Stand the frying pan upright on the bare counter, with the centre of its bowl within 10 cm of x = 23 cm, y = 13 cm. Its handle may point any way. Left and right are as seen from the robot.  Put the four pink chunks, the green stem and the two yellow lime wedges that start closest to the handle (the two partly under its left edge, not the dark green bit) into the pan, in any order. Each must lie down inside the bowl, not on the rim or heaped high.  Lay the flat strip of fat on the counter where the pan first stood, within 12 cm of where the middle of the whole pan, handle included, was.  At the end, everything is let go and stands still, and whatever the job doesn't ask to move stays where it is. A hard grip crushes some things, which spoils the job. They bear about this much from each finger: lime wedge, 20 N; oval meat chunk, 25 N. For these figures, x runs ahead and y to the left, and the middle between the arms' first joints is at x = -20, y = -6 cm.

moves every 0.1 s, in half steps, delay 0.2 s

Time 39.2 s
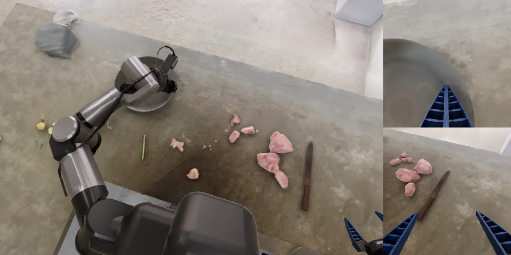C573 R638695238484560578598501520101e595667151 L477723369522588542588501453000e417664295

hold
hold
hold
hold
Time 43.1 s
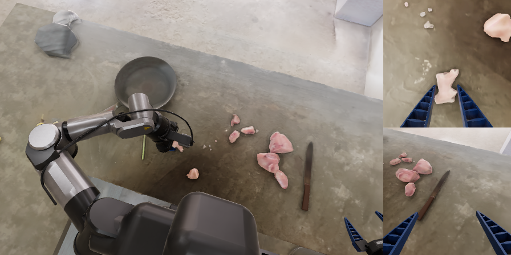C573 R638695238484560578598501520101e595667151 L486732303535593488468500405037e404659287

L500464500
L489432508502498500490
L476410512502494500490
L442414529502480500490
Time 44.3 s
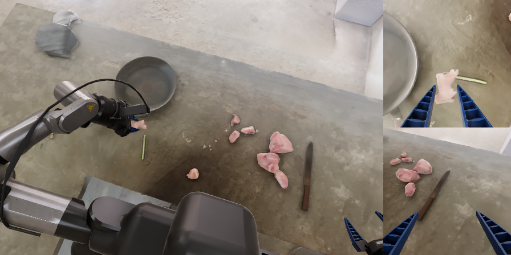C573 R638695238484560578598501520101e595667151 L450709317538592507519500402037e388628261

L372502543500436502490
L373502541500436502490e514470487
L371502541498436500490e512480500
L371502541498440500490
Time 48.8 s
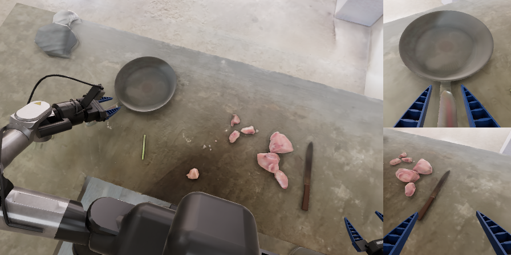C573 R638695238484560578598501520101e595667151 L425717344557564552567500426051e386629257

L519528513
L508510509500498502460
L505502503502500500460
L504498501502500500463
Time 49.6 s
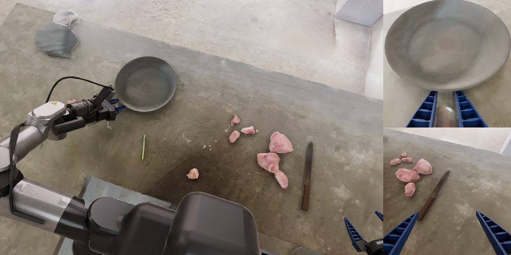C573 R638695238484560578598501520101e595667151 L429726347556565552568501427027e386635263

hold
L502490502498500502490
L500480500
L500472502497500505490
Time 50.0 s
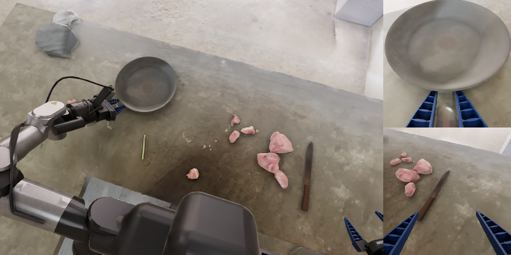C573 R638695238484560578598501520101e595667151 L429726347556565552568500426027e386635263

L501466506495500507490
L501470508
L501472508500500502490
L499474506498500502490
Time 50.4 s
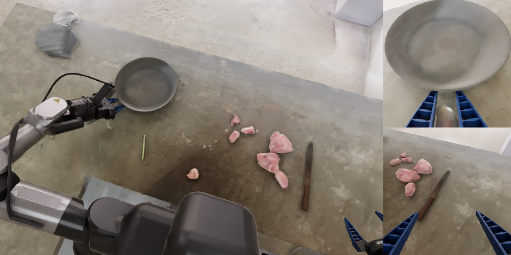C573 R638695238484560578598501520101e595667151 L429722346553569549568499427027e386633261

L499478508
L499486508
L497492507
L499492506
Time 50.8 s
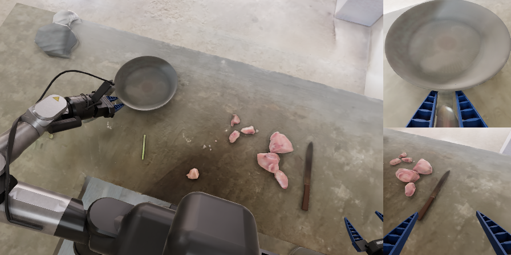C573 R638695238484560578598501520101e595667151 L430719346553570547567500426027e386631260

L499492506
L497492507
L499494506
L499496504
hold
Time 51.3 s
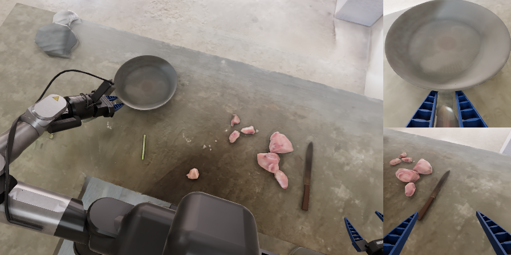C573 R638695238484560578598501520101e595667151 L429718347553570548567500426027e386631260

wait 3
L507500495
L512500490500504500490
L523502480498510500490
L528502475500512500490
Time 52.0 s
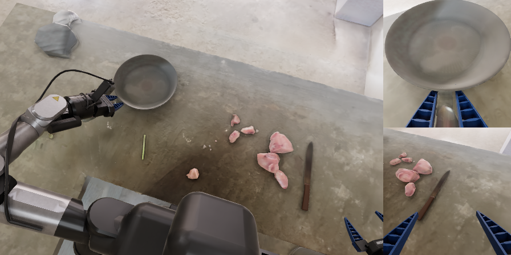C573 R638695238484560578598501520101e595667151 L430718347552570549568500426027e386631260

L535500469500516500490
L535500467498518500490
L537500469500522500490
L536500471500522500490
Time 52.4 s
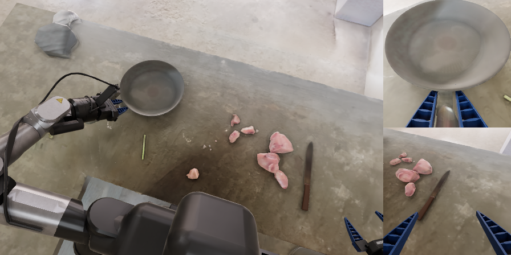C573 R638695238484560578598501520101e595667151 L436718341557570542559500420027e386630260

L535502469500522498490
L535500469500522498490
L535502469498522498490
L536502471500522500490
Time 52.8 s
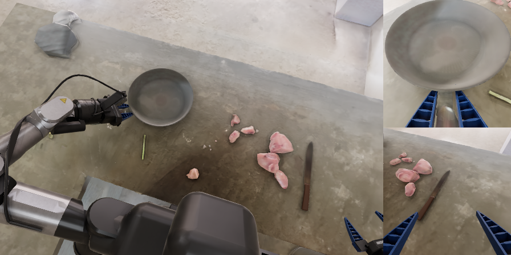C573 R638695238484560578598501520101e595667151 L443718335563570533546501411027e386631260

L535502469500522500490
L537500467498522500490
L542502464498524498490
L542502464500522498490
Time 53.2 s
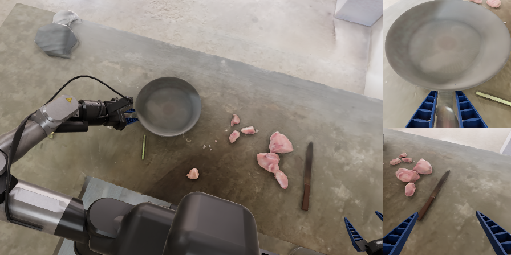C573 R638695238484560578598501520101e595667151 L449718330567570522531501405027e387632262

L540514464499520496490
L539522467501518494490
L526530475499508492490
L511534484496502491490
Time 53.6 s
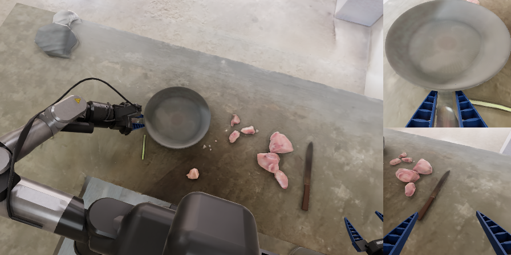C573 R638695238484560578598501520101e595667151 L456719324571570513517501402027e387633264

L502532489497500492490
L500526490
L501516492498498498525
L501510492498500498525
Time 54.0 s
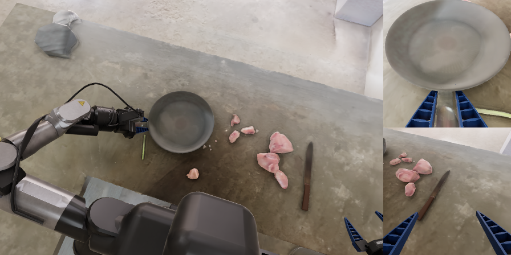C573 R638695238484560578598501520101e595667151 L460724322575565511513502401027e388637266

L500508490496500499521
L498510490496500501505
L499510492
L499510492
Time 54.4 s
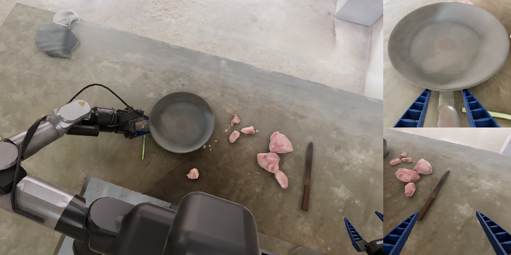C573 R638695238484560578598501520101e595667151 L460725322576564512514501401051e388638267

L499508492
L497506494
L499502496
L500502498
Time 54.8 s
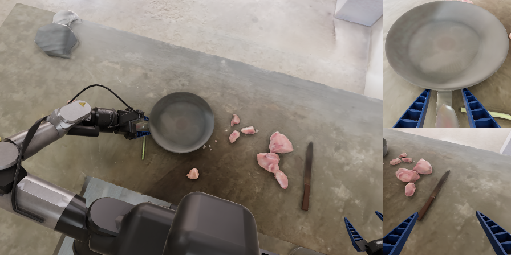C573 R638695238484560578598501520101e595667151 L460725321576564511514500401051e388638267

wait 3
L490486500
L479472498
L480434500
L486404502
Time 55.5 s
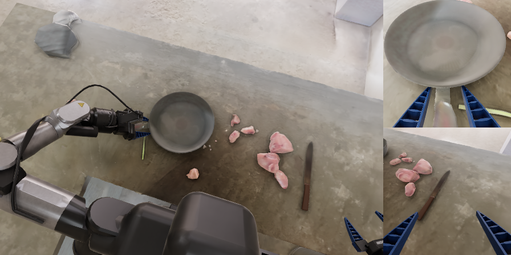C573 R638695238484560578598501520101e595667151 L458724320575565510514500401051e387636265

L504400524503496508481
L518412542501492516481
L537436569500492520489
L529466562502494514500
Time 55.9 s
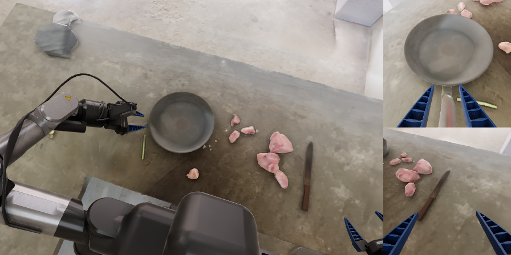C573 R638695238484560578598501520101e595667151 L456710321573567511517498401044e387630260

L540472576501490516500
L545484606493482530500
L567480626496484533500
L566502622493484530500e622556627
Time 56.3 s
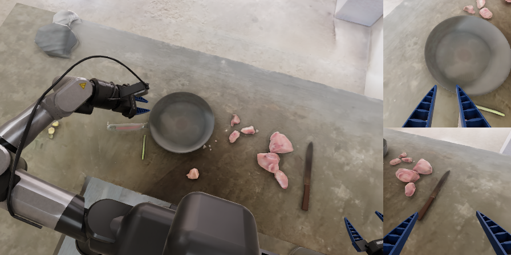C573 R638695238484560578598501520101e595667151 L460703334561578515526498404033e390633268

L563520617492484526500e648544610
L550550585493488516500
L534568557495494509500
L511566527497496507500
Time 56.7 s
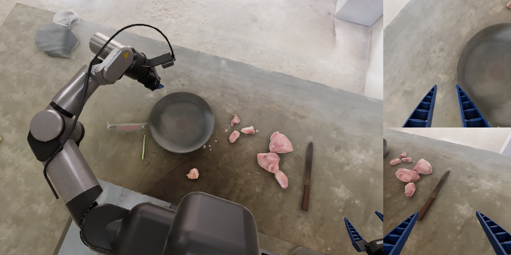C573 R638695238484560578598501520101e595667151 L471705360538591516539500408033e414645294

L507546507
L500524502
L500510498
hold
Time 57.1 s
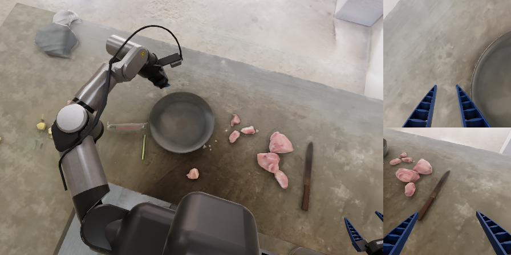C573 R638695238484560578598501520101e595667151 L476716368534593516542501409033e426650299

hold
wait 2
L511488494500500498520
L521476490500500498520
L556474472502504500512
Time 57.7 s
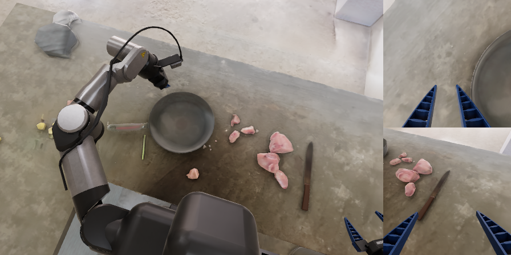C573 R638695238484560578598501520101e595667151 L476718367533593516542500409033e426651299

L587478454502506500500
L607486438500512500500
L614492435500516500500
L622496432500518500500
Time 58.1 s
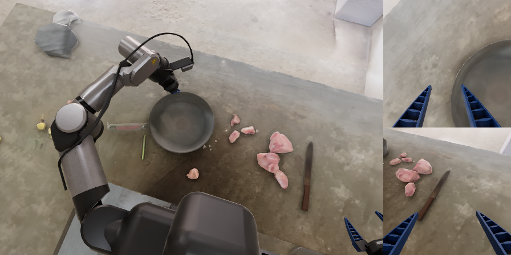C573 R638695238484560578598501520101e595667151 L486714362534593516541500409053e426649299

L620498432500516500500
L620498432502518500500
L620498434502518500500
L620498432500518500500
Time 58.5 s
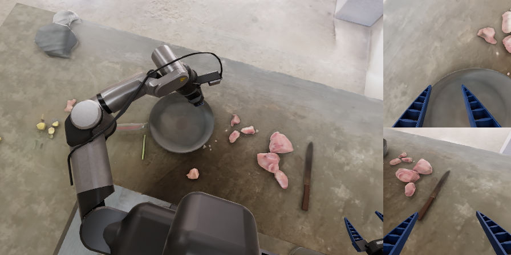C573 R638695238484560578598501520101e595667151 L514713346536593511530500405053e438648302

L620498432500518500500
L618500434500514500500
L618502434500514500500
L609508440502512502500
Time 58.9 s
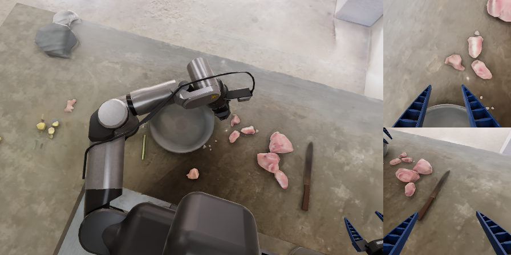C573 R638695238484560578598501520101e595667151 L539713332537593507518500402053e455649302

L598512444502508502500
L562518462
L533524482500502500500
L511516496
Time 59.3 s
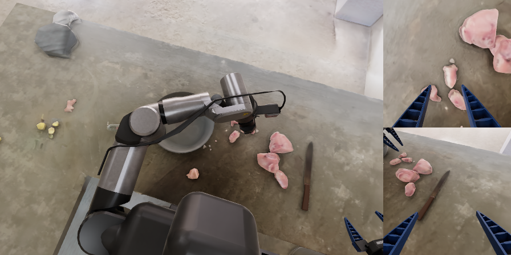C573 R638695238484560578598501520101e595667151 L560715320537593504511500401053e473649297

L504506497
hold
hold
hold
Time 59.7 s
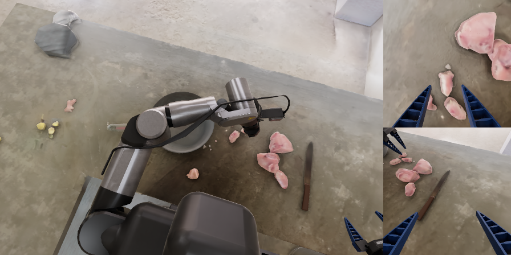C573 R638695238484560578598501520101e595667151 L563718319537593504511500401053e477651296

L498518500500498500500
L496534501500494500500
L494556499500494500500
L494566499500494500500
L493554497498496502491
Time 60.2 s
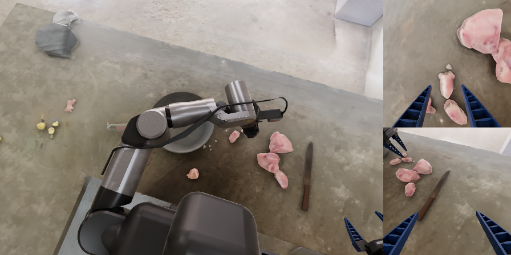C573 R638695238484560578598501520101e595667151 L562722319538592506513501401053e476653296

L499534496498500500491
L502514500500500500482
L498506500500500502482
L500502500500500500482
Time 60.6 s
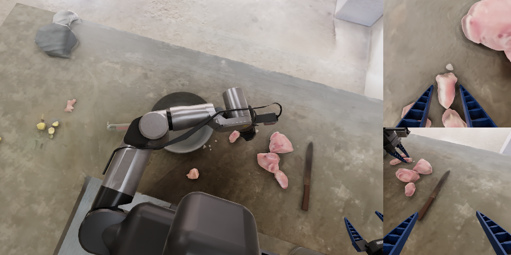C573 R638695238484560578598501520101e595667151 L562731319538593506515500401042e476658296

L500500500500500500482
L498500500500500500482
L498500500500500500482
L498500500500500500483
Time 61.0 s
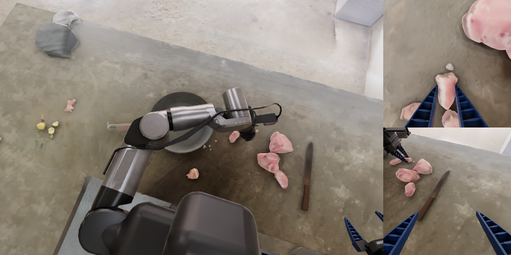C573 R638695238484560578598501520101e595667151 L562732319537593506515500401029e476658296

L500500500500500500491
L500500500500500500491
L500500500500500500491
L500482500
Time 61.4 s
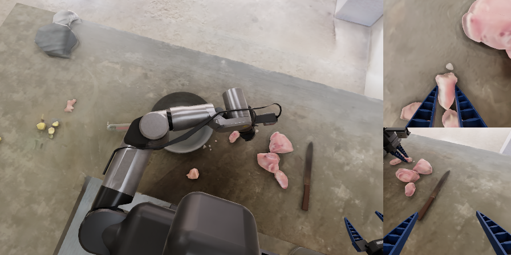C573 R638695238484560578598501520101e595667151 L562732319537593506515500401027e476658296

L500464500
L481432507
L460412513
L422424530
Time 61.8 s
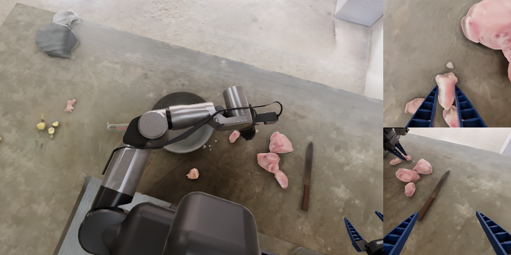C573 R638695238484560578598501520101e595667151 L560727319537593506515500401027e474655297

L395446535
L376474542
L375488540
L371498539
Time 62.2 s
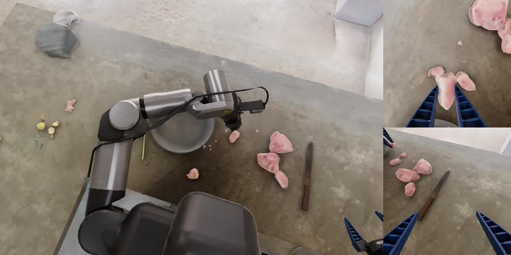C573 R638695238484560578598501520101e595667151 L542714325537593506515501401027e457648301

L373502539500502500490
L377520538
L379534538
L408558529
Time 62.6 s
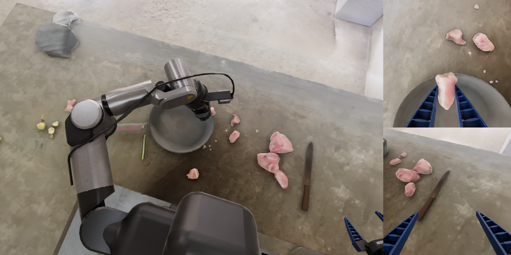C573 R638695238484560578598501520101e595667151 L519713333537593506514501401027e436648302

L436574519
L469564508e482542493
L488548502e495536497
L506520499498500498516
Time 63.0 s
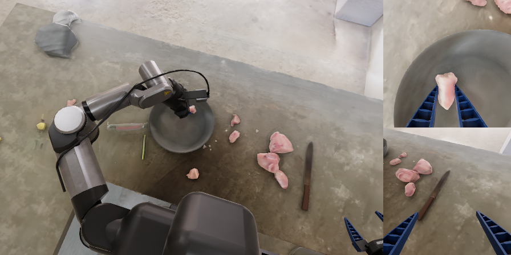C573 R638695238484560578598501520101e595667151 L500724339537593506513501401027e422652298

L502508500500500498516
L502500500500500498511
hold
L502496502
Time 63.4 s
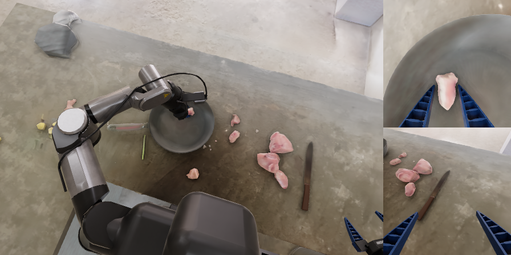C573 R638695238484560578598501520101e595667151 L498731339537593505514500401040e422657298

L502496502
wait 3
L502484500
L502468500
L517440493502498500514
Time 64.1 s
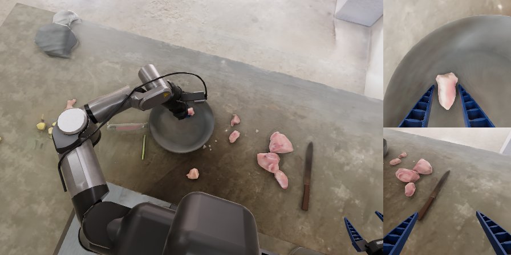C573 R638695238484560578598501520101e595667151 L498730339537593505514500401041e422656298

L531424482500496502514
L569432463501486504507
L595450451499472508500
L607474438498468513500
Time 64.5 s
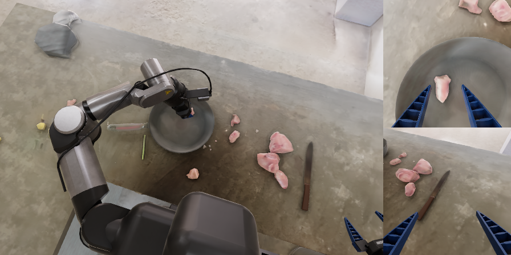C573 R638695238484560578598501520101e595667151 L503718337536593506519499402054e426651299

L607488440498462513500
L608500436496462513500
L607504440496462513500
L596510446496470511500
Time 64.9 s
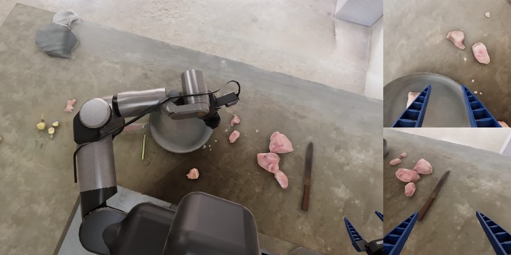C573 R638695238484560578598501520101e595667151 L525713324526596512547499412054e445646302

L585514452497478507500e607478471
L554522470499488504500e567478478
L527524489
L506518499
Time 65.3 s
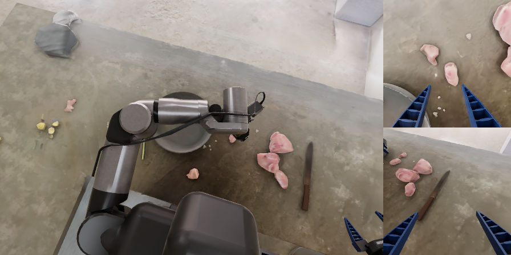C573 R638695238484560578598501520101e595667151 L544715313517598513564499423054e468644299

L500506500
L498502502
L498502502
L498502502
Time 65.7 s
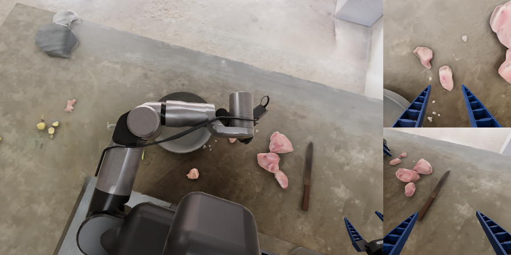C573 R638695238484560578598501520101e595667151 L546718312516598514564500423054e472644297

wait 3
L498518500
L498534498
L497554494
L499566494
L497552494498500500493e506514499
L499532494498500500493e506502497
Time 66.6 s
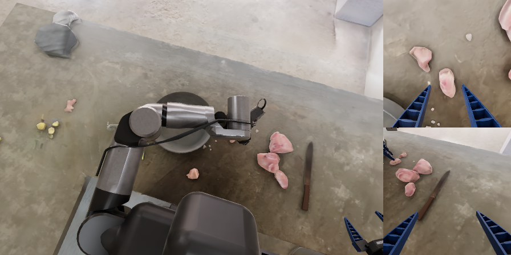C573 R638695238484560578598501520101e595667151 L546724313517598514565500424054e472646298

L500512500500500502486
L500504500500500502486
L500498500500500500486
L502498498500500500486
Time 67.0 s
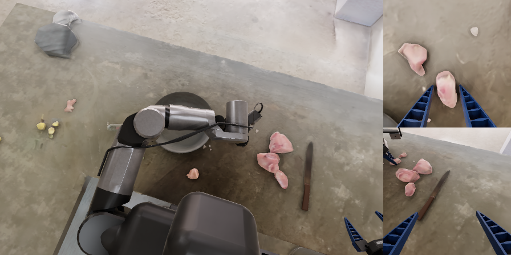C573 R638695238484560578598501520101e595667151 L546732312516598513565500424041e473649297

L502498498500500500486
L502498498500500500486
L500498500500500500486
L500500500500500500486
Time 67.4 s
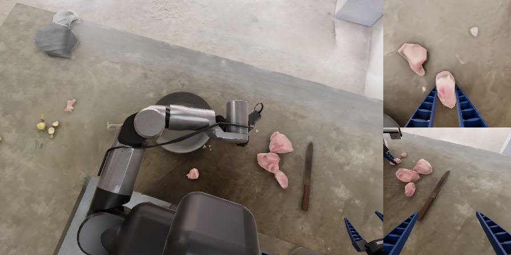C573 R638695238484560578598501520101e595667151 L546732312516598514565500424029e473649297

L500500500500500500493
L500484500500500500493
L500468500500500500493
L491436506
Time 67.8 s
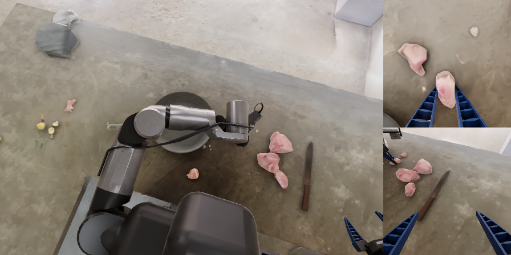C573 R638695238484560578598501520101e595667151 L546732312515598513565500424027e473648297

L477416510
L446424526502498498490
L417442535
L392470546500494500490
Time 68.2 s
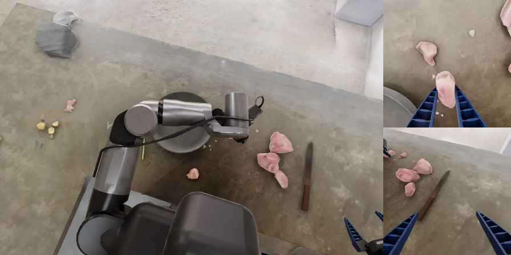C573 R638695238484560578598501520101e595667151 L541719313515598513565500424027e467642298

L386490547500492500490e396478506
L390522542500494500490e401494501
L396542541500494500490
L425566525
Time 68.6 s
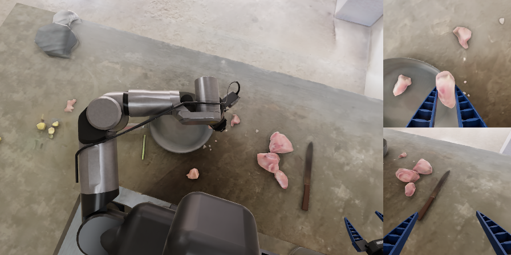C573 R638695238484560578598501520101e595667151 L520714322516598515568500426027e448637301

L456578516
L480564504
L490546500
L500522498500500500515
